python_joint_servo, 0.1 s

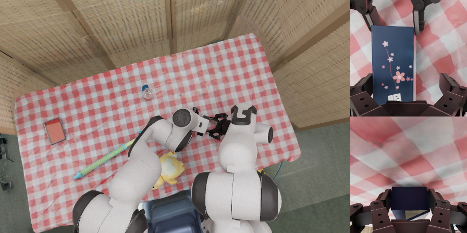R joints 16 30 -40 -139 91 120 -20, 459 -335 25, 39 57 -72, -82 57 1, 50. L joints -30 43 -16 -100 5 152 36, 488 -260 42, 3 -23 -97, -81 57 -15, 85. Camera 353 -126 1210, 16 -4 -99, -26 -96 0
right.servo_j([0.272, 0.521, -0.695, -2.425, 1.597, 2.096, -0.345])
right.gripper.move(0.050)
left.servo_j([-0.521, 0.758, -0.286, -1.743, 0.088, 2.648, 0.625])
left.gripper.move(0.085)

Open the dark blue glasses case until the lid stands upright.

right.servo_j([0.270, 0.522, -0.694, -2.422, 1.600, 2.096, -0.343])
right.gripper.move(0.010)
left.servo_j([-0.505, 0.709, -0.302, -1.793, 0.074, 2.636, 0.630])
